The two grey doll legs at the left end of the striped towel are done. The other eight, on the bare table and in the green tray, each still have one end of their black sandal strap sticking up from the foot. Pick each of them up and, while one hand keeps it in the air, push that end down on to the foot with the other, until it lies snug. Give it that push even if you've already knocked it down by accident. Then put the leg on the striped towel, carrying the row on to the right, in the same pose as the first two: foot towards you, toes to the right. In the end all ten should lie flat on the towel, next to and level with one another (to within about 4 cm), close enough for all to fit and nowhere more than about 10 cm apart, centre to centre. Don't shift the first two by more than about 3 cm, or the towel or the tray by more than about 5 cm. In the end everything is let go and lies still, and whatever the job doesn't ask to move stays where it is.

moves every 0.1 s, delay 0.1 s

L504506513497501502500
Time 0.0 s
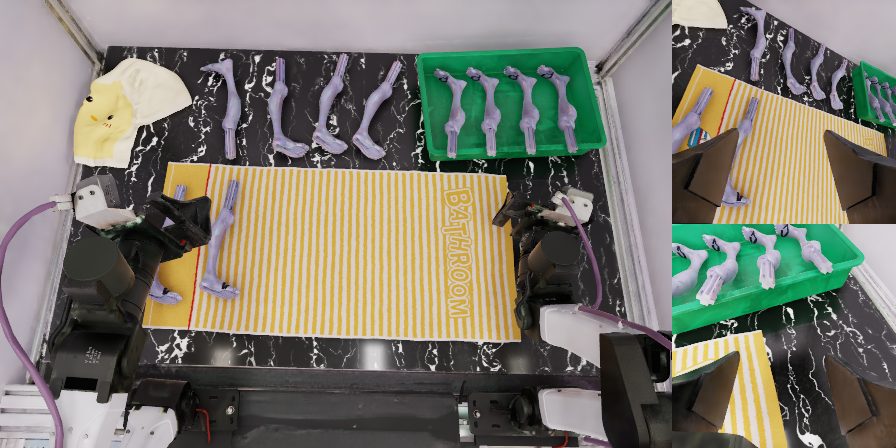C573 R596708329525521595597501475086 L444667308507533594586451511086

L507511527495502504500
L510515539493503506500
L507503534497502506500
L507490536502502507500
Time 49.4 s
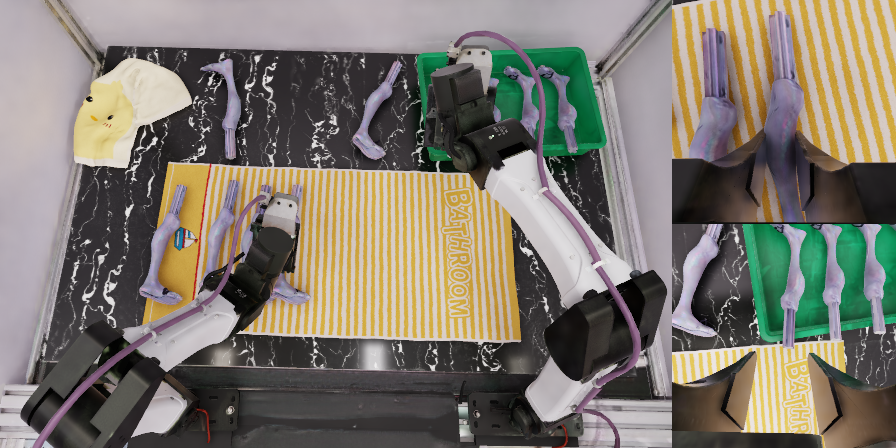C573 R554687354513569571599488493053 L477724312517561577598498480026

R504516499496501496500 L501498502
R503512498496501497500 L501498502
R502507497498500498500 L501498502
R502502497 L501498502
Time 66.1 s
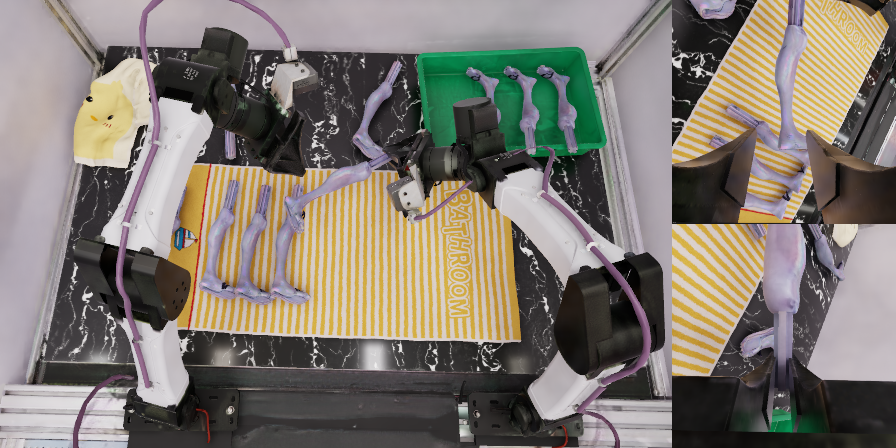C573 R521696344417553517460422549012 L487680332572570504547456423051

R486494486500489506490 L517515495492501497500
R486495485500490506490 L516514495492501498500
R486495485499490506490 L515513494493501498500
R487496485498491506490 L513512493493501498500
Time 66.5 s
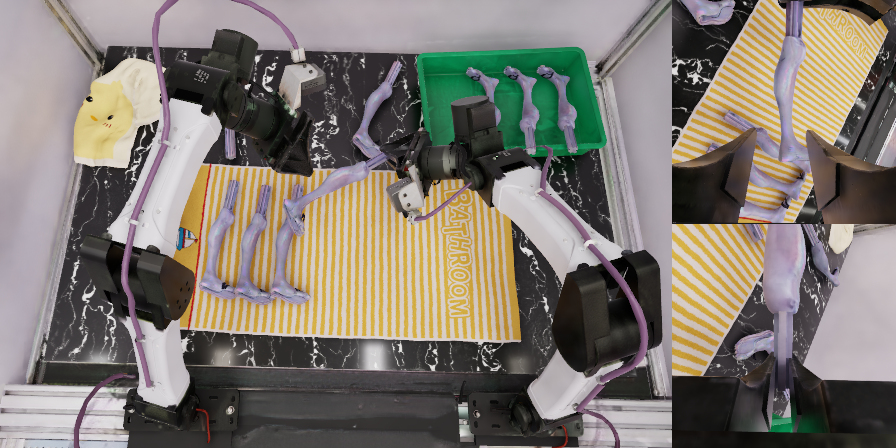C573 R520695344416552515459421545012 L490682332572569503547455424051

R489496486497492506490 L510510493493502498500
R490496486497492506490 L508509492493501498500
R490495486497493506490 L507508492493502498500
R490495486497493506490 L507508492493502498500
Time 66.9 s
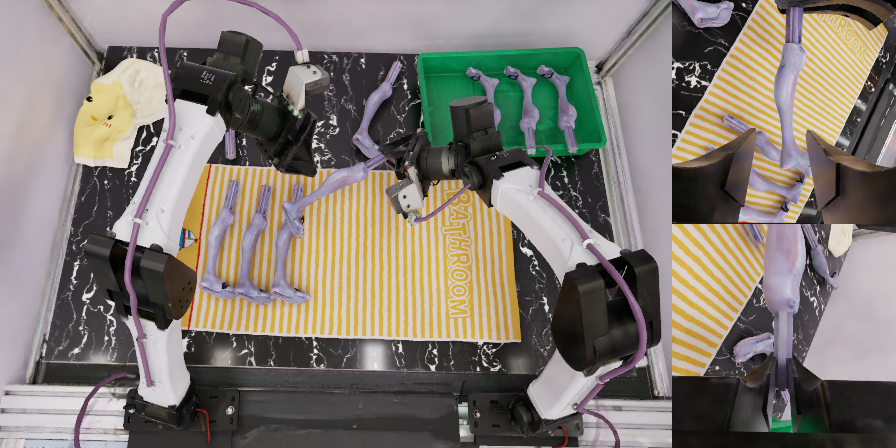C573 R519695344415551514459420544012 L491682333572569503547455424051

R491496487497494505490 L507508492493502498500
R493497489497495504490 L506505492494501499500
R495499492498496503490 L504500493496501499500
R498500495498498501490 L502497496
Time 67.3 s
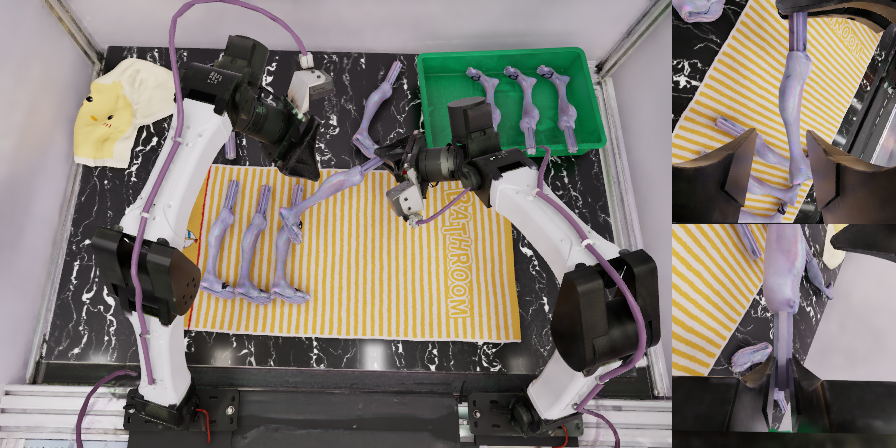C573 R517694341413548509460419543012 L493685331573569498545450426051

R500500498 L500497498
L499497500
L499497502
L499497502
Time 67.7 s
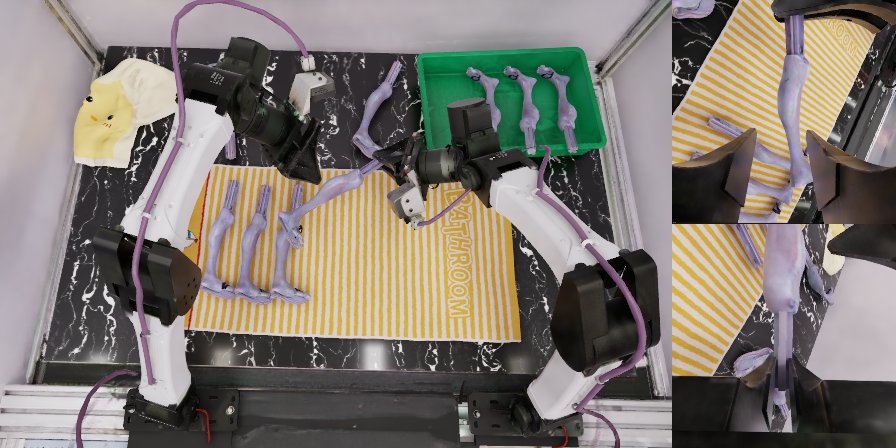C573 R517694340413548508460420544012 L493685330573568497545448427051

L499497502
L499498503
L499498502
L499498502
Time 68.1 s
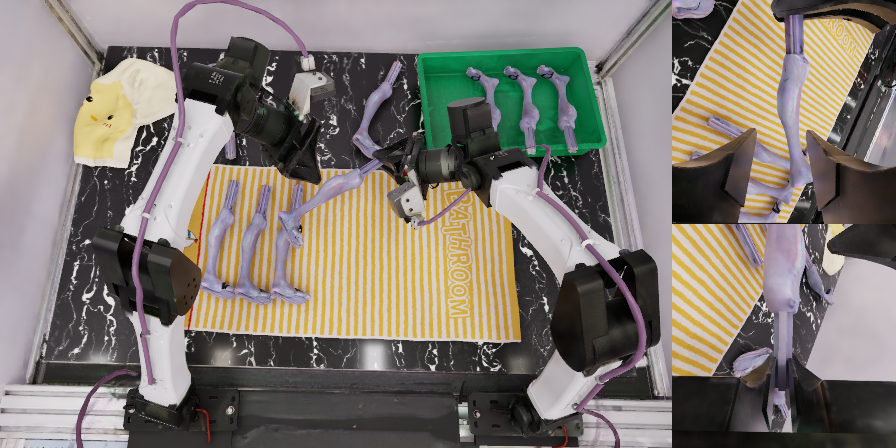C573 R516694340412548508460419544012 L493685330573568497545449427051

hold
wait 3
L508508499501501498500
L517516497500502495500
L523524495500503493500
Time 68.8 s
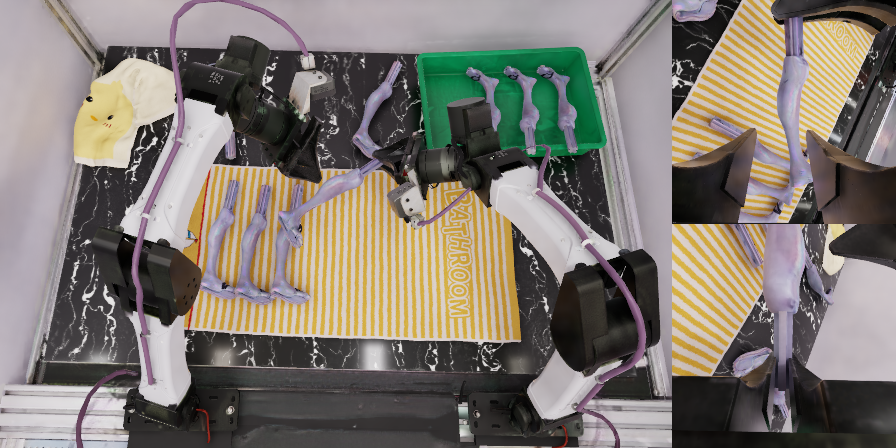C573 R516694340412548508460419544012 L494686331574567497544449426051

L527524491500504492500
L527516493502504492500
L525509495504503492500
L521504496504502493500
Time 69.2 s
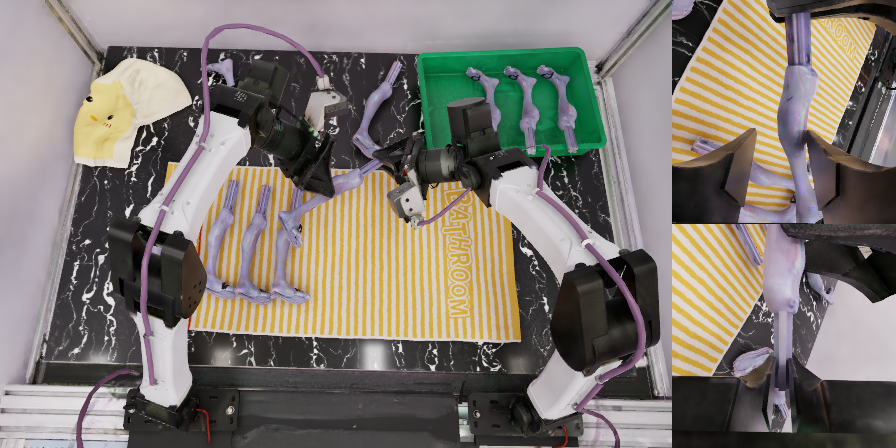C573 R517694340413548508460420544012 L501696328577564492539444427051

L518504495504501495500
L512498496504501496500
L508494497504500497500
L504490498503500497500
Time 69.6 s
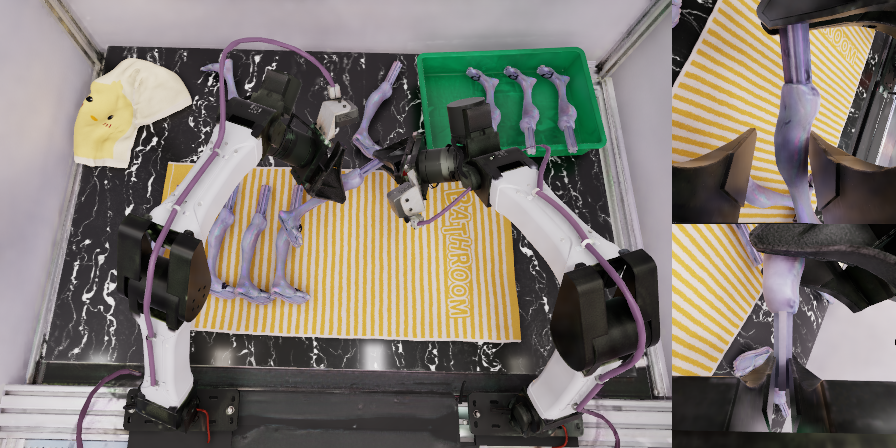C573 R517694340413548508460420544012 L505699327578562492537444426051

L502490497503500498500
L501491495
L501491495
L501492495
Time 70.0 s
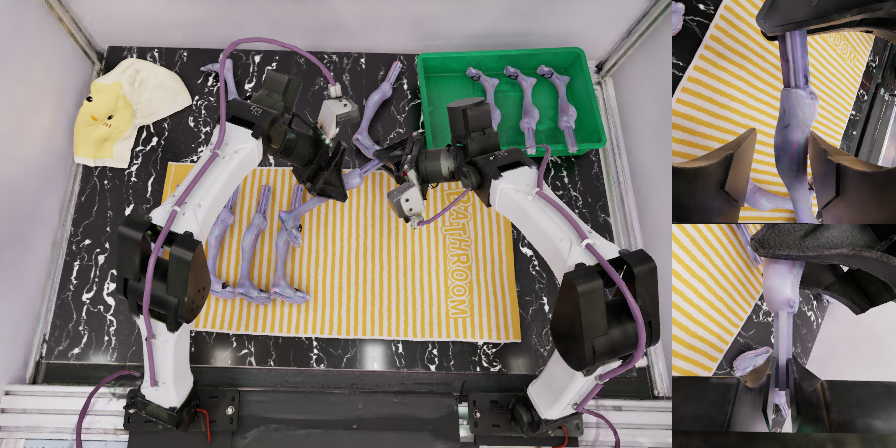C573 R517694340413548508460420544012 L505698327579561493537444425051

L502495497
L501500498500500499460
L500503499499500500460
L500504499498500500460
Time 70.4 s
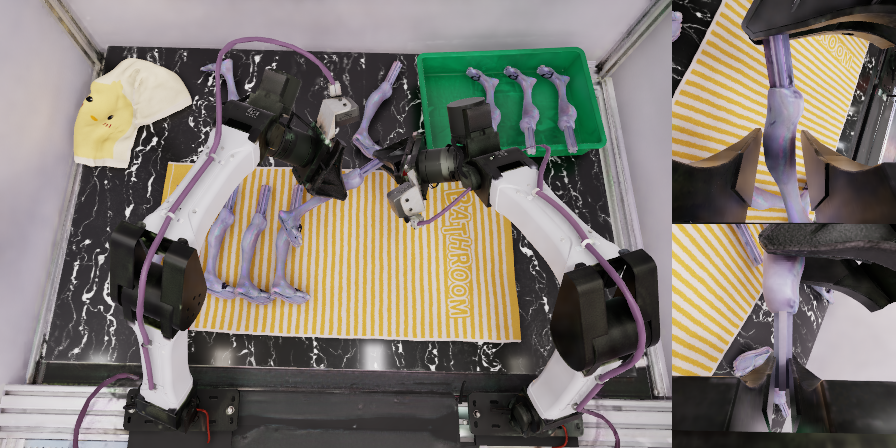C573 R517694340413548508459420544012 L505696326580560494536445424027

L499502500499500500473
L499502500499500500473
L499502500499500500473
R500500500500500501533 L499502500
R500500500500500501533 L499502500
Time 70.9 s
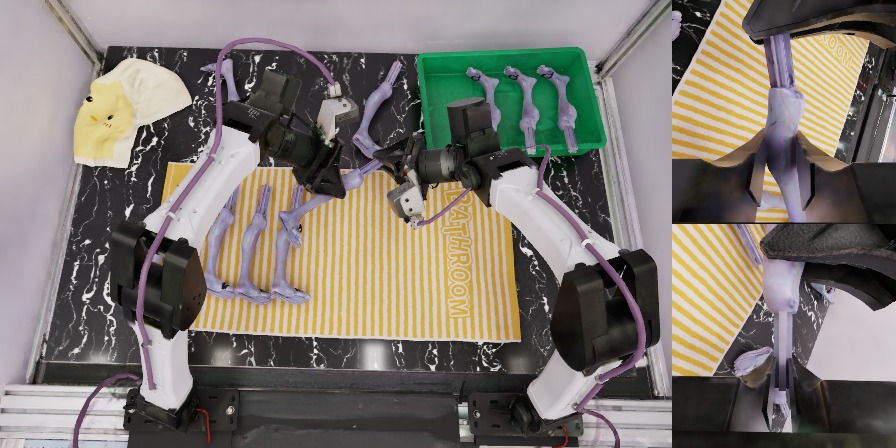C573 R517694340413548508460420544014 L505696326580560494536445424027

R500500500500500501529 L499502500
L500502500
R500502498
R500502498
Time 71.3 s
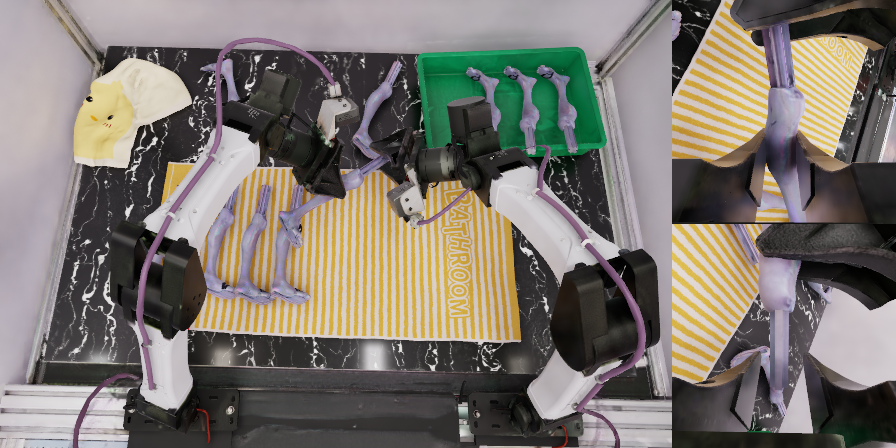C573 R516694341413548509460419543044 L505696326580560494536445424027

R500502498
R514496495497501500500
R527489493496502499500 L500502500500499501490
R533485490495502499500 L500502500
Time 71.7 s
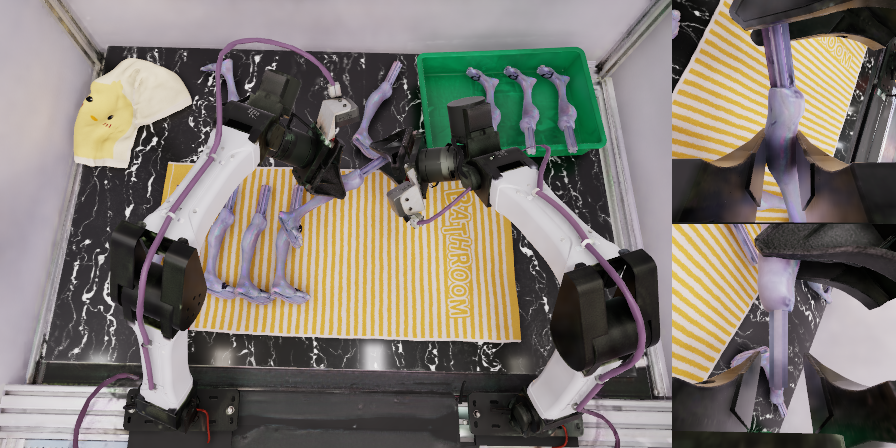C573 R518694341413548508460420545044 L505696326580560494536445424027

R531480482493506497500 L498503501501494503490
R520476472491509496500 L497503501503490505490
R501481460490513496500 L495502502506483508490
R490494453487519495500 L494492507511479510490
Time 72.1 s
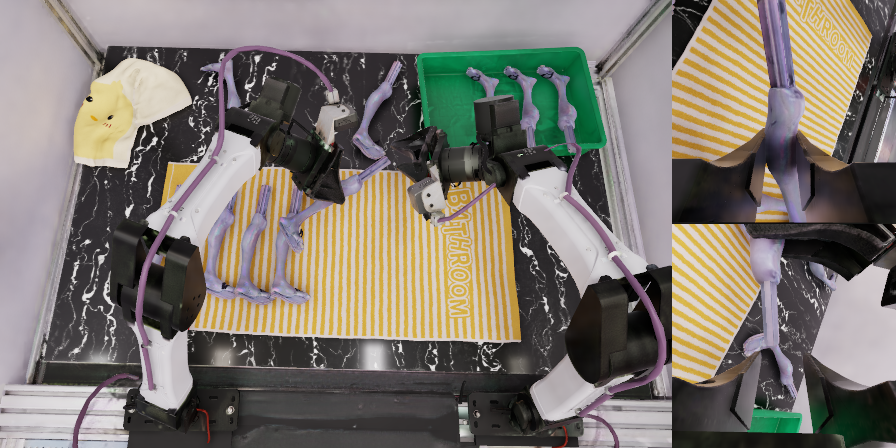C573 R525687336414549512464423552044 L504702323578563494542442430027

R489504464488517494500 L497482512514482507490
R488507475490521497491 L497480518516483506490
R490506483491526500491 L496486519514483506490
R490509479491529503484 L495493516511485506490
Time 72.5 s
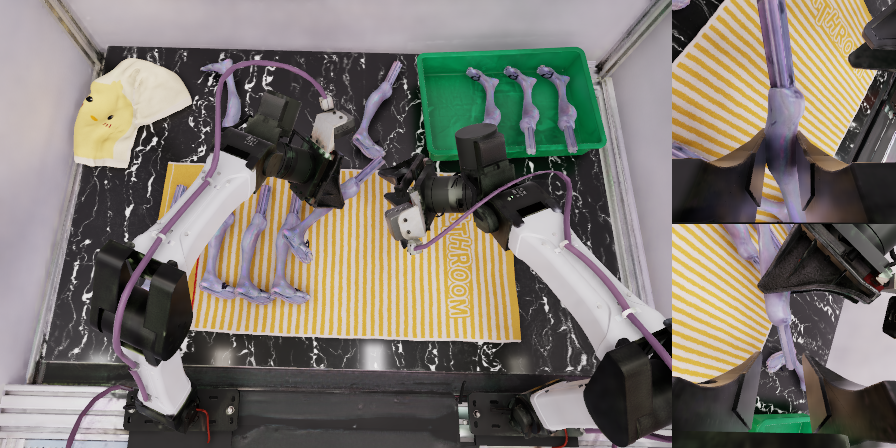C573 R519689323417553517470432566035 L504700323574567509554449433027

R484501477492530507490 L496492514510488505490
R484494484494530512485 L497488514510491504490
R486493489494531516491 L497486513510493503490
R488493491494529519486 L497485512509495502490
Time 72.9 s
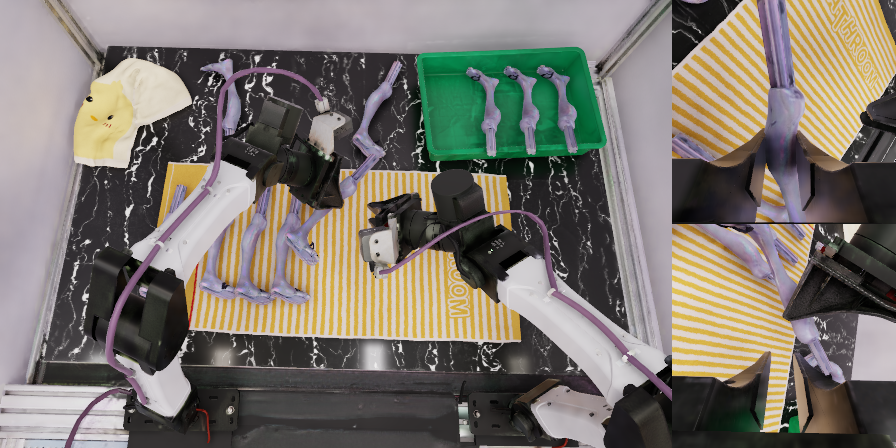C573 R512692312418550528489438578018 L503701324570570515561452437027

R488492490494528521491 L498486510509496501490
R488487490494526523485 L499488509507497501490
R488484490494525525491 L499492506505498501490
R488482492494523526500 L500498504
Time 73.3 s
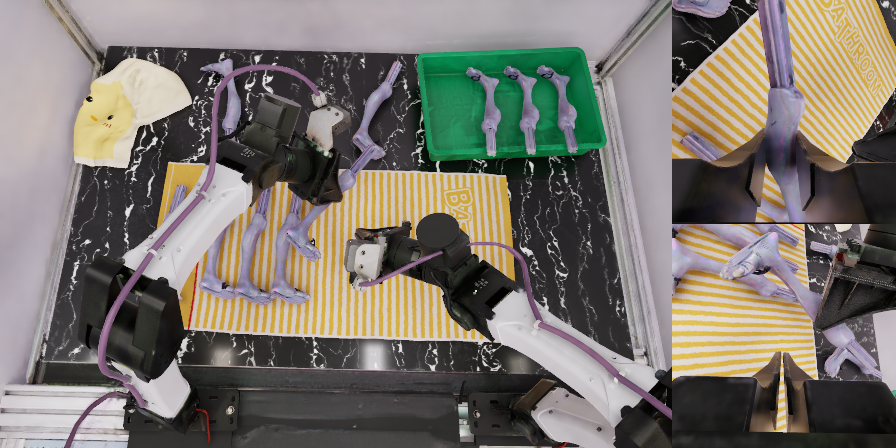C573 R507694305418541539514447584000 L503698326569569522563457435027

R489482495494521526500 L500501502
R494482501497517521500
R494483507499514516500
R494487511501511512500
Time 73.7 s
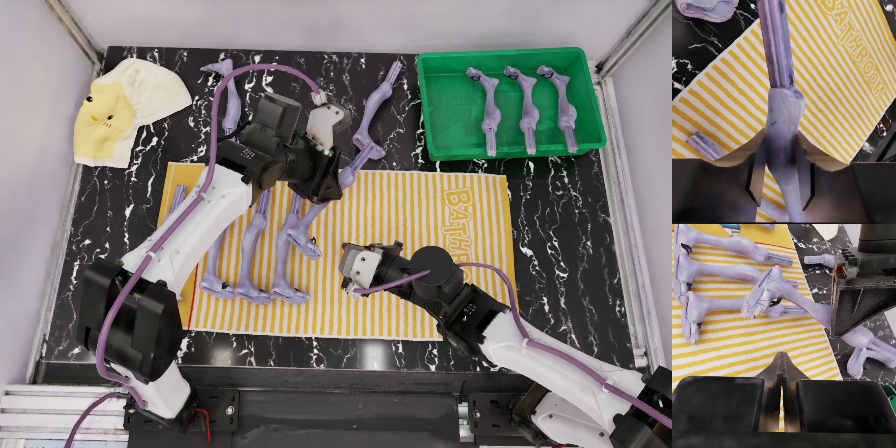C573 R502691301416529546532458585000 L503698327568569523564458435027

R493492511501509508500
R493497511501508506500
R494496511501507505500
R493492511502507506500
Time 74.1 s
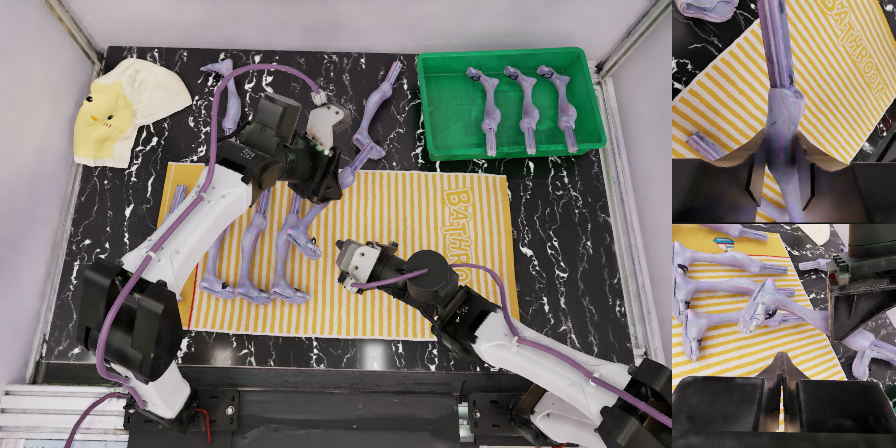C573 R500693302417526549537462585000 L503698327568569523564458435027

R491490511503507506500
R492487511504506506500
R494485511505506505500
R497483511505506505500
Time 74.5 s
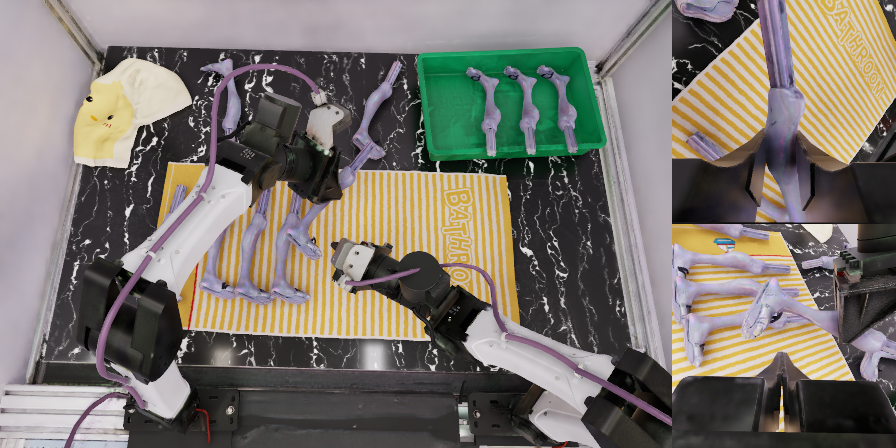C573 R498694302417526549539464585000 L503698327568569523564458435027

R498483511505506504500
R498485510505505504500
R498486510505505504500
R499488508504504503500
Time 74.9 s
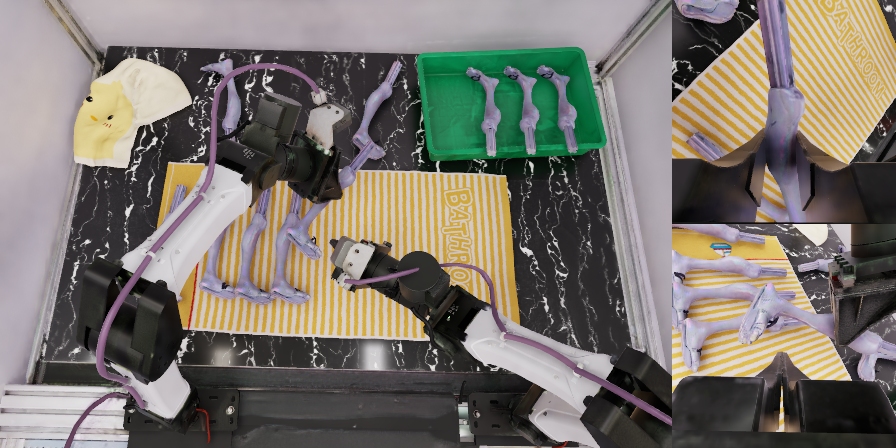C573 R498692303417523551541463583000 L503697327569569523564459435027

R500492506503503502500 L500502499
R500496503 L500503499
L500502499
hold
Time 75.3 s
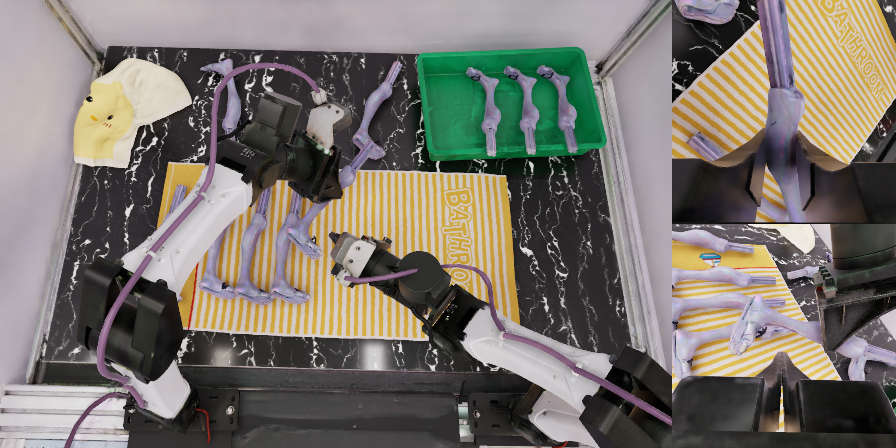C573 R498690305419520555545462581000 L503698327568569523564458435027

hold
R500502499
R500502499
hold
R500502499
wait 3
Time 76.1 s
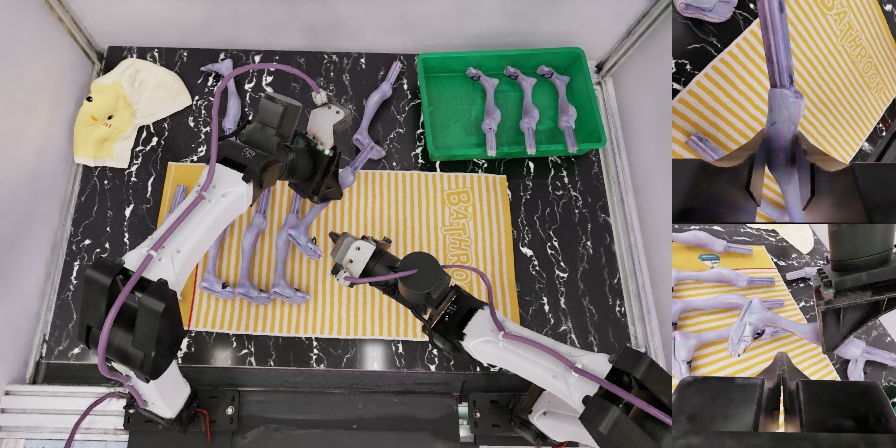C573 R498690305419520555545461581000 L503698327569569522564458435027

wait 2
R493503503
R486504507
R485503507
R488499503
R493495499
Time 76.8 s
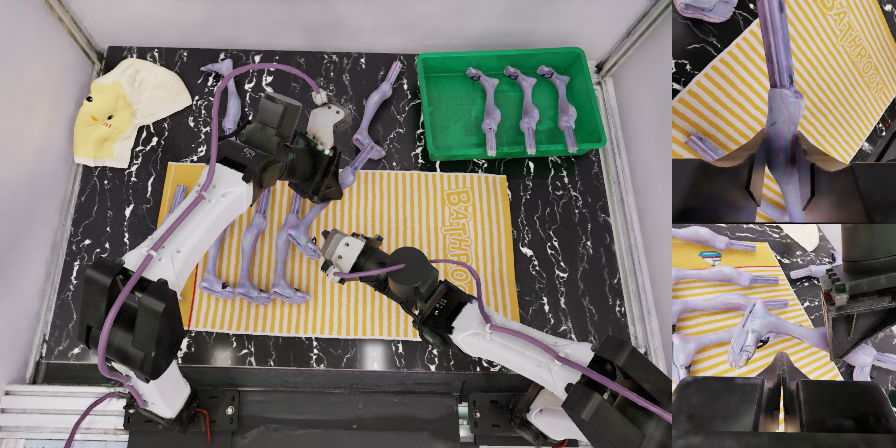C573 R494693306418522553543462582000 L503698327569569522564458435027

R493494496
R492494496
R494495499
R495495500
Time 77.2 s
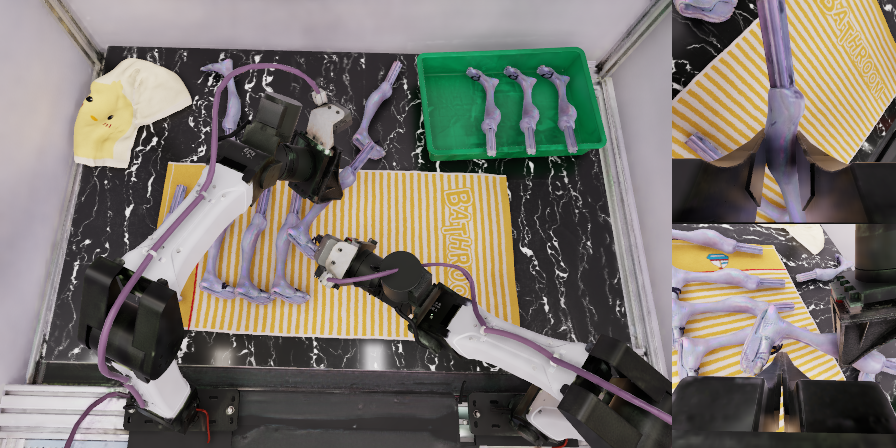C573 R492693304418522552542461582000 L503698327569569522564458435027

R494494499
R493494497
R491494496
R492493497
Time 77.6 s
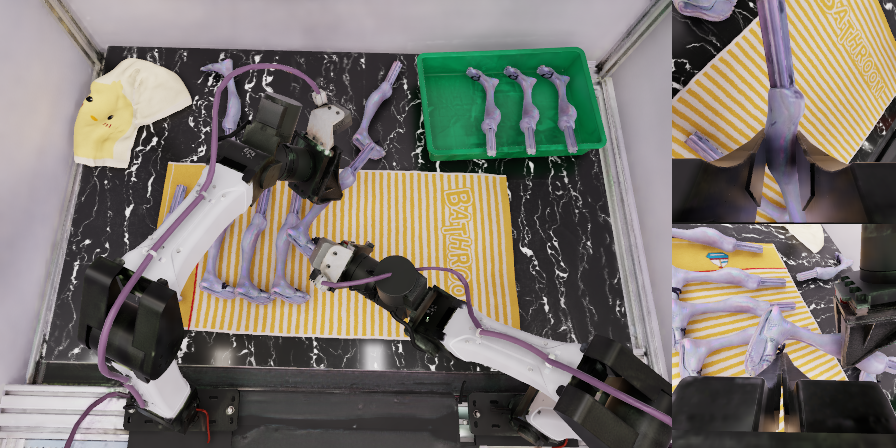C573 R491693304419523554543461581000 L503698326568569522564458435027

R493493498
R494493498
R494493497500499503500
R494493497500499503500
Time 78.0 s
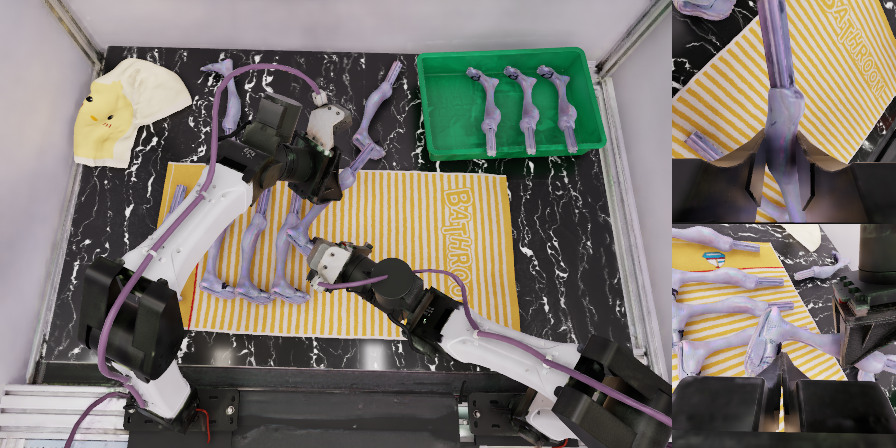C573 R491693304420523556544460580000 L503698326568570522564458435027

R494493497500499503500
R494493497500499503500
R495494498500498503500
R495494498500498503500
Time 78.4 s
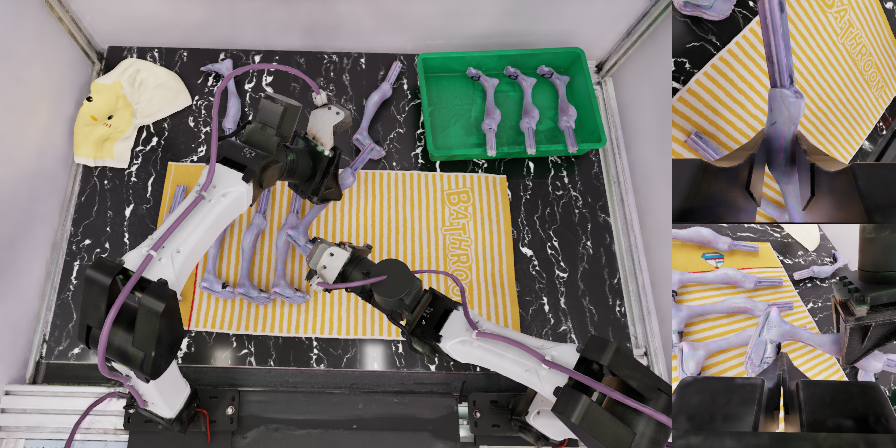C573 R491693304421523556545460580000 L503698326568570522564458435027

R495494497500498502500
R496494497501498502500
R496494497501498502500
R497495498
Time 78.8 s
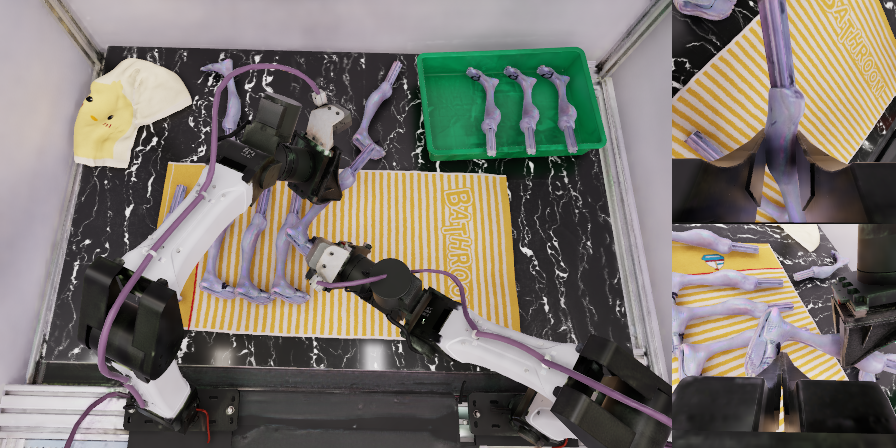C573 R490693304420522556546461580000 L503698326569569522563458435027

R497495498
R497495498
R497496498
R503494502
R508493506
R512492509
R513492509
R517493509
R519493508
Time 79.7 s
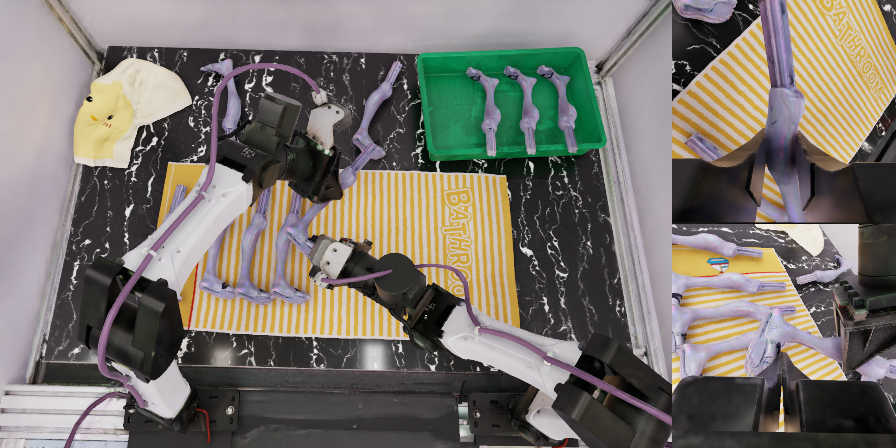C573 R490692304418521552543463582000 L503698327569569523563458435027

R521494507
R524496507501503500500 L499502499
R526499506501504499500 L498503499
R528503506501505498500 L498503499
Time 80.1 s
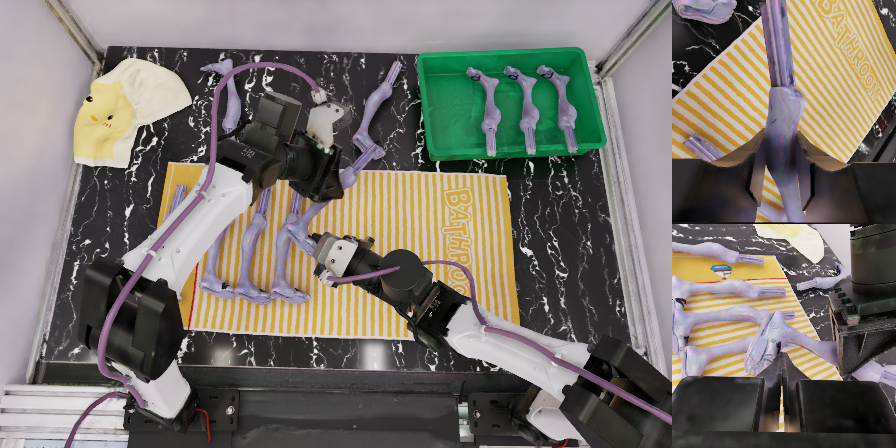C573 R491689304415518550541463583000 L503697327569568523564457436027

R526508506500506497500 L498503499
R524512508500506496500 L498503498
R524515510499507495500 L498503498
R523516510499507494500 L498503498
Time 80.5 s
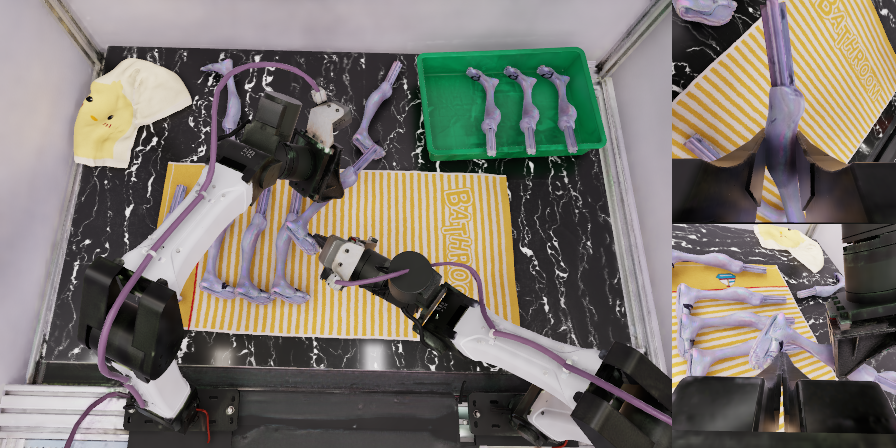C573 R491686303414516548540463584000 L503697327569568523563457436027

R524517510499508494500 L498503498
R524518511498509494500 L498503498
R524520511498509493500 L499502497
R518519509498507493500 L499502497
